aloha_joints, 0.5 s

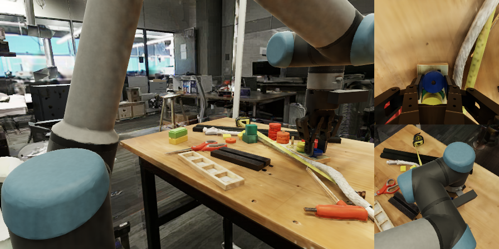R joints -202 -72 101 -119 -89 89, 585 -89 38, 1 2 -100, -93 37 0, 33. Camera -40 -308 244, 62 75 -23, 77 -64 -3
[-3.531, -1.261, 1.759, -2.069, -1.549, 1.558, 0.39]

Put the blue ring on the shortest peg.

[-3.531, -1.256, 1.762, -2.076, -1.549, 1.558, 0.55]
